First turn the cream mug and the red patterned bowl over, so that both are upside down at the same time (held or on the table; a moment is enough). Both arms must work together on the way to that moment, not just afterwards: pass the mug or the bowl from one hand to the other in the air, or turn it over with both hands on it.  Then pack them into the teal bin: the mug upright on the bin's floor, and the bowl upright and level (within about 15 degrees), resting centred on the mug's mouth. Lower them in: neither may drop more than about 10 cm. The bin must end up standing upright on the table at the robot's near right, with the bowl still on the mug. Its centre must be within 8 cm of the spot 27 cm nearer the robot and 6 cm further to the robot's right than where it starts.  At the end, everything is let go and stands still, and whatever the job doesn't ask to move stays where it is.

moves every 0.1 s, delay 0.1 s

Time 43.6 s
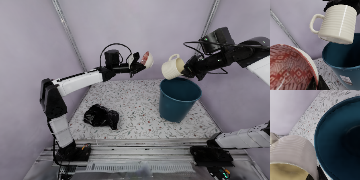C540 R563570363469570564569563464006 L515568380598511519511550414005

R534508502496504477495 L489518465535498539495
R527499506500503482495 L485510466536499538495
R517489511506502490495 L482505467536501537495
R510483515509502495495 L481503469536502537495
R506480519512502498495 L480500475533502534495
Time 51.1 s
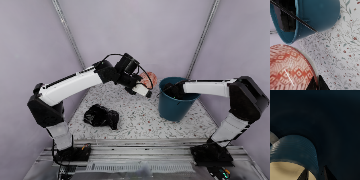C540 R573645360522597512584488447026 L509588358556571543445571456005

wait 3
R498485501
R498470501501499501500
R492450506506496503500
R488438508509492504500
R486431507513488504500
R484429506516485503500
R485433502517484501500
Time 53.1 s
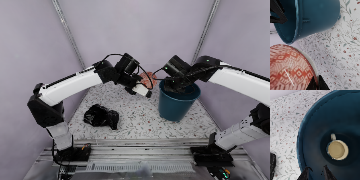C540 R545589359490576565598519493026 L509588358556571543445571456005

R461452500523489504500
R470462504518493503500
R478472506514496502500
R484482508510498501500
R486487506509498501500
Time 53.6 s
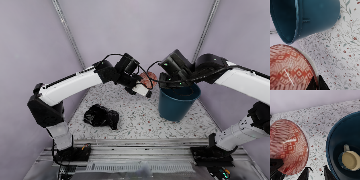C540 R534577357479562576597523508026 L509588358556571543445571456005

R488487505507498501500
R490488504506498501500
R492491504505499501500
R493491503504499501500
R493491503504499502500
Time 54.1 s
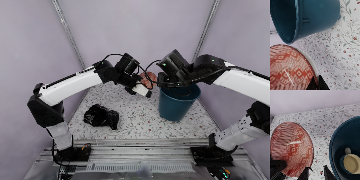C540 R533576358478559578597522510026 L509588358556571543445571456005

R494492503504499501500
R494492503504499501500
R496494502
R498496501
hold
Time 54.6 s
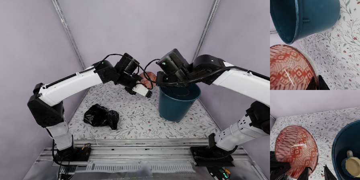C540 R531574358477556579597523512026 L509588358556571543445571456005

hold
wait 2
R499505507
R498509513
R498510514
R498515516
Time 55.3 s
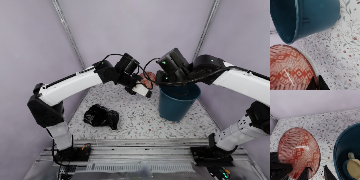C540 R530573360476554581596524513026 L509588358556571543445571456005

R498520516
R497522515497499498500
R496521513497499498500
R496520511497499498500
R497518508497499499500
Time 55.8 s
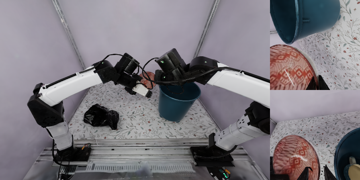C540 R530574364477553582597523512026 L509588358556571543445571456005

R498518508496499499500
R498519508496499499500
R498519509496498498500
R499518507496498498500
R499518505496498498500
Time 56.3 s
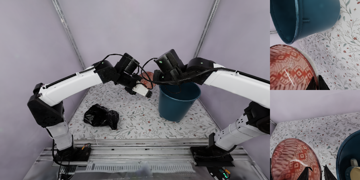C540 R529576367477552582596523512026 L509588358556571543445571456005

R500516503496499499500
R500516502496499499500
R500516502496499499500
R500516502496499499500
R500514502496499499500
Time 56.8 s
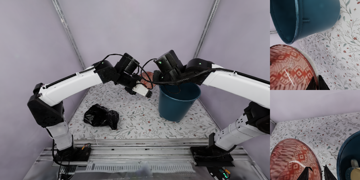C540 R529577367477553582597523512026 L509588358556571543445571456005

R500507501
R499503500
hold
R500501500500500500474
R500501500500500499474
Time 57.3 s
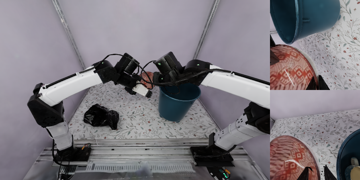C540 R529580368476555580597523513020 L509588358556571543445571456005

R500500500500500499486
hold
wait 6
L500500501500500500531
L500500501500500500531
L500501500500500500526
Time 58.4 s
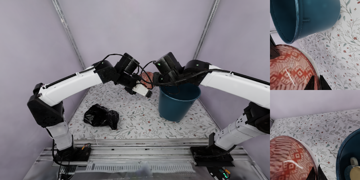C540 R529581368478557579597521512005 L509587358557570543446571456021

R501491500502501504496 L498503499
R502488500503501505496 L499503500
R502488500503501505496 L498503500
R502488500503501505496 L498503500
R501489499502501505496 L499503499
R501489499502501504496 L499503499
R500491500502501504496 L490496493
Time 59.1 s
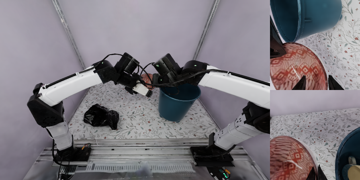C540 R529582368478557579597519513005 L509587358557570544446572456035

R500494501502501503496 L481489488
R499495502501501503496 L469485480
R499497502 L460487474
L463497475498500504500
R510496502499499500496 L463508476497500505500
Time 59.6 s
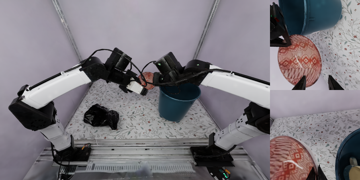C540 R529580368477556580597522513005 L502579353560566545449575458035

R520493503498497500496 L464517477496500506500
R524491503497495500496 L467523481495499507500
R534490503496493499496 L470519482496499505500
R537494500494490497496 L472515483497499504500
R536501499493488494496 L475519484497499505500
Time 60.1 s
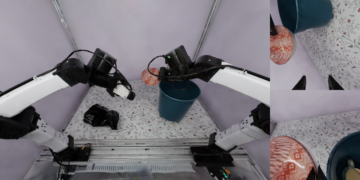C540 R537574371474554580595527513005 L489578345560567545448574458035

R537507497491487493496 L480517487497499504500
R536510495491485493496 L485517491497499504500
R533512494490485493496 L488519494496499505500
R534514493490484494496 L493519497496499505500
R533517492490483494496 L497518498496499505500
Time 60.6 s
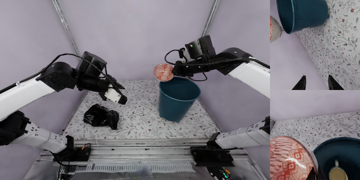C540 R555570373471557576595527516005 L482578341561566545449575459035

R529517491490483495496 L498518499496499506500
R529517490491482496496 L499518499496498505500
R529518489490481496496 L499518500496498505500
R522517489491482497496 L499517500496499505500
R514516489492483498496 L499515500497499505500
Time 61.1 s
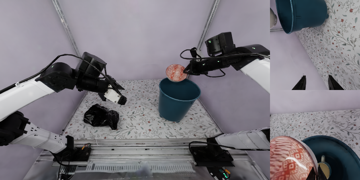C540 R573572375468563571595524521005 L482579340560567544448575458035

R498523490491484498496 L500512500497499504500
R489531492490487497496 L501510500498499503500
R488544495487490494496 L501507501
R489558498483493492496 L500503500
R491554499485494493496
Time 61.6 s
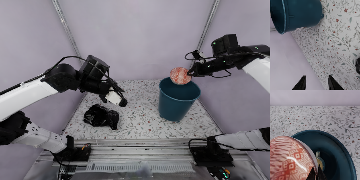C540 R577577373466568565594521527005 L481583340557570542446571455035

R492557501484496491496 L500498500
R493559502485497490496 L500498500
R493551502487497492496 L500498500
R493555502486497492496 L500498501
R493556502487498492496
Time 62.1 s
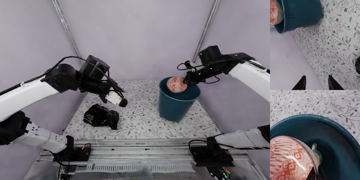C540 R576591374472578556595515526005 L481583340557570543446571455035

R493549501489497494496
R491555497488497495496 L500498500
R492556495488498497496
R492549495489498498496
R491549490489497500496 L500498500
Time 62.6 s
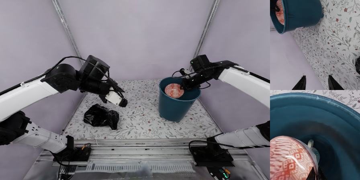C540 R575605374478584550596511525005 L481583340557570543446571455035

R491545489490497502496
R490547486490497502496
R491537485491497502496
R490530486493497503496
R490526488494497503496
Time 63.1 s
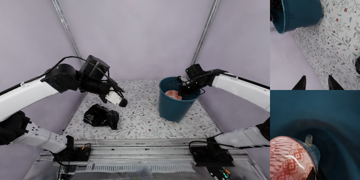C540 R574617373479587545596511524005 L481583340557570543446571455035

R491527486494497503496
R491527485493496503496
R491525485493496503496
R492521486493496503496
R491521487493496503496
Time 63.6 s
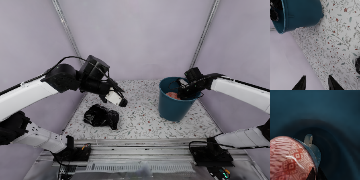C540 R574621372478587545596512524005 L481583340557570543446571455035

R491522486493496503496
R492525486493496503496
R492523485493496503496
R492520485493496503496
R492515486493496503496
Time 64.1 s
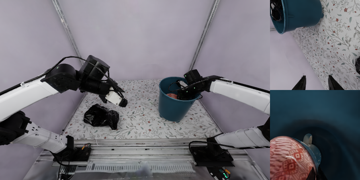C540 R574624372478587545596512523005 L481583340557570543446571455035

R492514486493496503496
R492515486493496502496
R492515486492496502496
R493514487493496502496
R495511489494497501496
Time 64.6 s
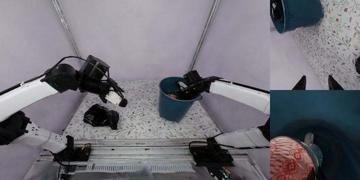C540 R572625371476587544596514525005 L481583340557570543446571455035

R498509492495499500496
R500506494496499499496
R501505496
R502504498
R502503499
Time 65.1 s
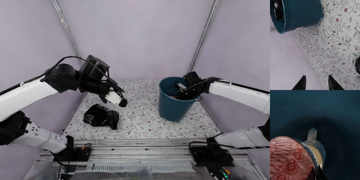C540 R571627369474588540595516526005 L481583340557570543446571455035

R501502500
hold
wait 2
R501500501500500500520
R501500501500500500520
R501500501500500500518
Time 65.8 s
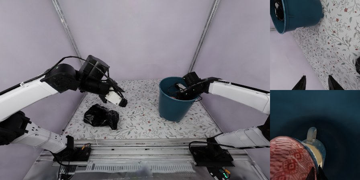C540 R571628368474589539595516526015 L481583340557570543446571455035

hold
hold
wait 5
R497483502501500500500
R494466503502500500500
R488444506506500502500
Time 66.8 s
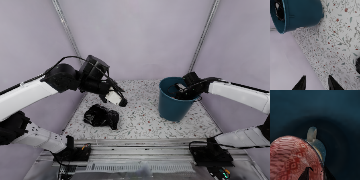C540 R571626369474589539595516526024 L481582340557570543446571455035

R483432507510500504500
R485429502511500504500
R491429498511502504500
R497433496511503504500
R500437495510503504500
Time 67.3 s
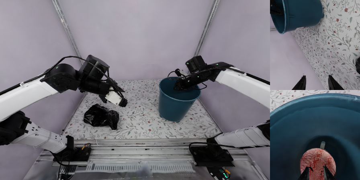C540 R565600373467580551593519531024 L481582340557570543446571455035

R501452493508503503500
R502463493506503502500
R502480493503503501500
R503490494
R503494495
